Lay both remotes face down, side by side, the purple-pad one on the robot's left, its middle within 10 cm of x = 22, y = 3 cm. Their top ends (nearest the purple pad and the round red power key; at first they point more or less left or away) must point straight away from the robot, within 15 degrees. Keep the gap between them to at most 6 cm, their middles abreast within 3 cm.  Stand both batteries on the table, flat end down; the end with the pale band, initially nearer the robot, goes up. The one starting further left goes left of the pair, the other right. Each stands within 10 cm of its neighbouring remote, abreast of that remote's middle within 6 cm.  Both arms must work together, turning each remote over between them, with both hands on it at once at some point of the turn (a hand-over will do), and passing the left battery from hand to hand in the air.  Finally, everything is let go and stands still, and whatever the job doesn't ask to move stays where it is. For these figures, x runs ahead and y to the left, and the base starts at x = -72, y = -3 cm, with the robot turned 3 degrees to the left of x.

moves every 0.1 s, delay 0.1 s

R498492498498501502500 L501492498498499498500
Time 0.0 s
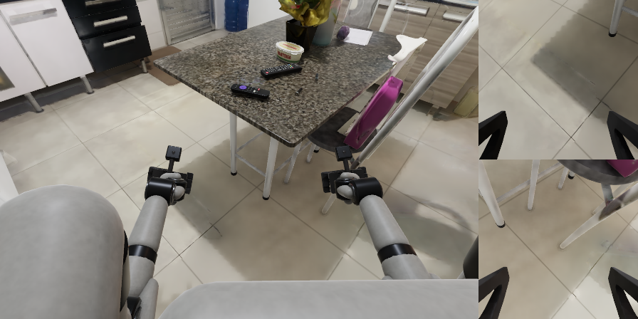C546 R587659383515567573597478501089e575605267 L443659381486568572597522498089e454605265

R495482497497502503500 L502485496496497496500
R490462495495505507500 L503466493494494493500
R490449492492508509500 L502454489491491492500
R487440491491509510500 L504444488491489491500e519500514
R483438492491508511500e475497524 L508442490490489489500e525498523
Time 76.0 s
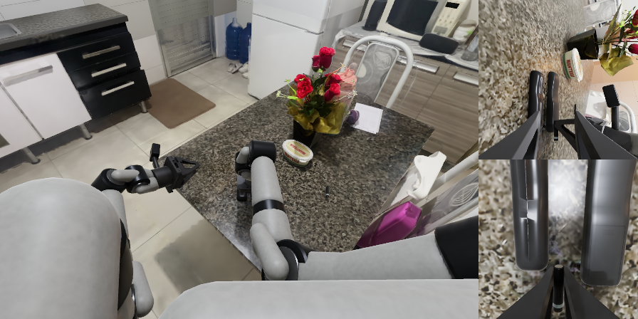C546 R512659371494596528600507499009e524594283 L469639377570533563543409500030e456604271

R485492506503504520500
R485492508504504521500
R488492508504504520500
R486491507504504520500
R486491508504504520500
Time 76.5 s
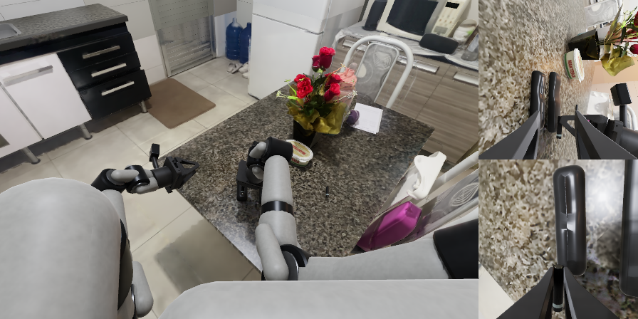C546 R504655374463587534591541495009e525595281 L469640377570533563543410500030e456604271

R487492508505504520500e509508497
R486490509505504520500e511509497
R492492508504504517500
R493491510505505517500
R486488511506504520500 Le494500498
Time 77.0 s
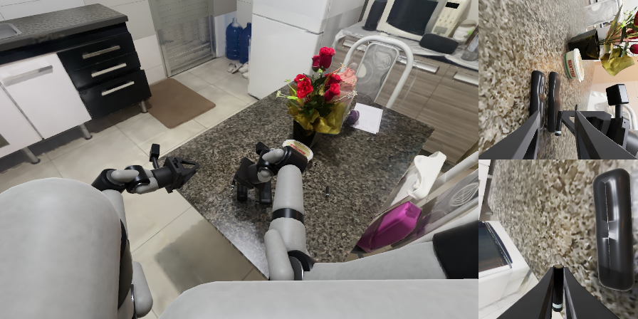C546 R497651377439567542571570492009e527598280 L469640377570533563543410500030e456603271

R486490509505504520500 Le494499498
R487492508504504520500e510506499
R483491507504503521500e512506500
R488494507503503518500
R490492508504504518500
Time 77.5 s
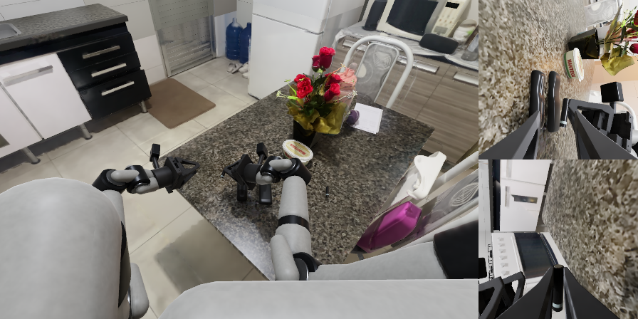C546 R490646381423540551542590493009e530599280 L469640377570533563543410500030e455603271

R485488509505503520500
R486488510505504520500e512502505
R487488510505504519500e514502506
R489491508504503517500
R492493506503502513500
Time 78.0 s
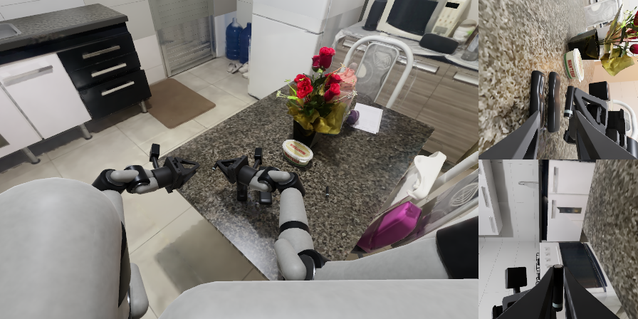C546 R483641385419509558509600498009e533599282 L469640377570533563543410500030e454603271

R495494506502501509500
R498495505502501505500
R500497503e506502502
R501498502e505503500
R501501500
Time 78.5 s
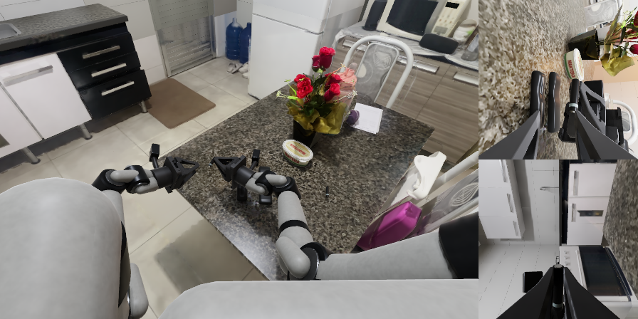C546 R482639386419499559499600500008e535599284 L469640377570533563543410500030e454603271

hold
hold
L502501499500499497500
L504501498501497495500
L506501497501493490500
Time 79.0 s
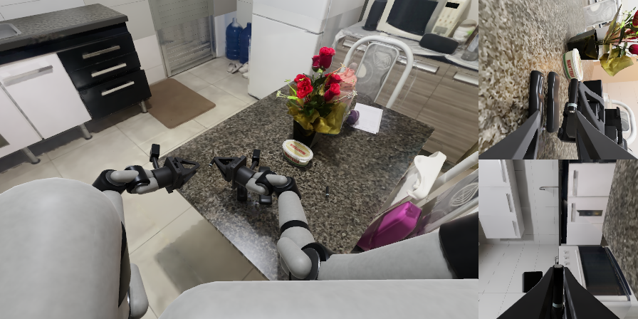C546 R482639386419500559500600500008e535599284 L470640376570531564540408500030e456604270

L509501496502491485500
L511499497503490483500
Re508503500 L511498497502491484500
Re509504500 L507497498502493488500
R501504500 L505496499502494490500
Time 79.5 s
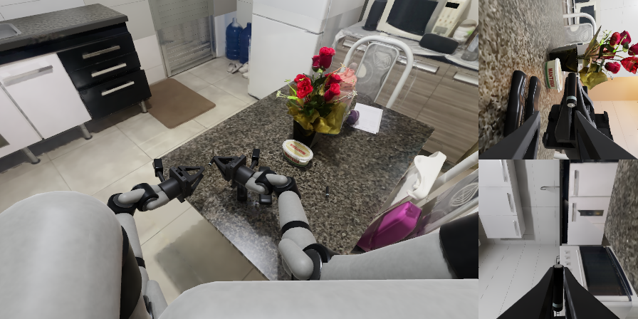C546 R482639386419500559500600500008e536599284 L475641374566513574517402503030e465609265

R501504499 L504496499503493490500
R499502499 L505497499503493489500
L504498499502495493500
L501497500502496494500
L500496500502496494500e506503495
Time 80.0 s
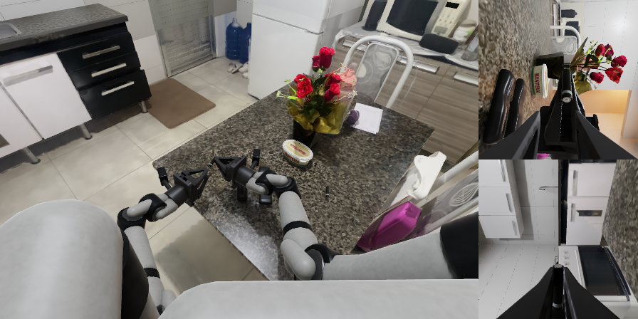C546 R482639386419500559500600500008e537600284 L477641374561504579505400502030e471611263

L500497500502497495500
Re506502500
Re505502500
R502502500 L501497501
L500497501
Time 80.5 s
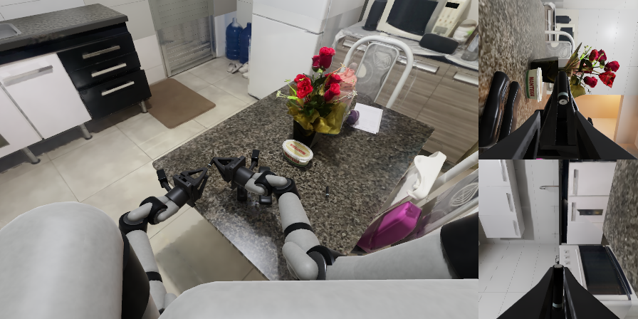C546 R482640386419501559500600499008e538600284 L477641373559501581501400501030e472611262

R500498501 L500498501
hold
hold
hold
hold
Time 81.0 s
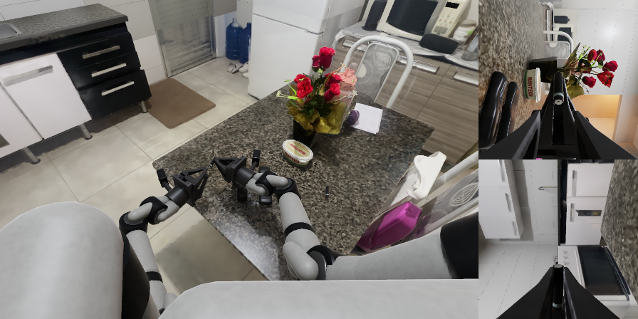C546 R482640386419500559500600500008e539600284 L477640374559500581500400500030e472611262

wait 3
L501500504
L503499507
L505498511
L506499511
L505500510
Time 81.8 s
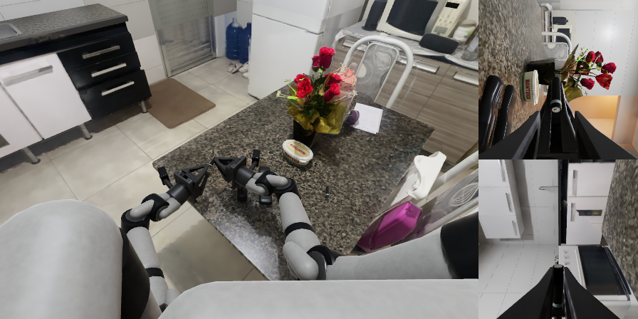C546 R482640386419500559500600500008e539600284 L478639377558499581500400499030e472610264

L503500506
L504501505
L505502506
L505502506
Re506501501 L504501505
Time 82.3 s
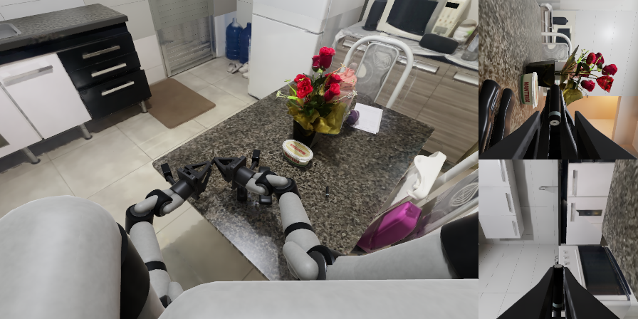C546 R482640386419500559500600500008e539600284 L479639379558499581500400499030e473610267

Re507502501 L504501504
R502502501 L504502503
R500503500 L503502503
R499502500 L502501502499500501475
L501501501500500501475
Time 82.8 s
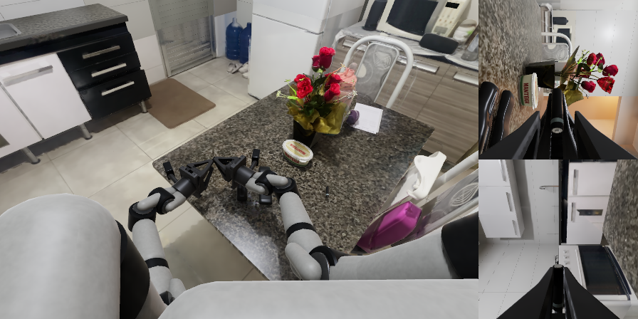C546 R482639386419500559500600500008e540600284 L480639381558499581500400500020e473609268

L501501500500500501486
L500502500
hold
R501502500
R501502500
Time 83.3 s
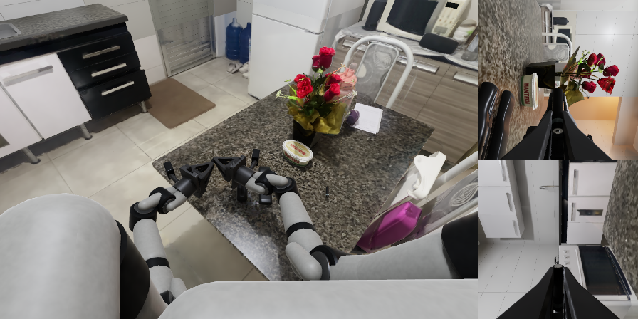C546 R482639386419500559500600500008e540600284 L480640381558500581500400500009e473609268

hold
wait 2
R500501499500500500524
R500501500500500500524
R508501495500500500517
R514500491
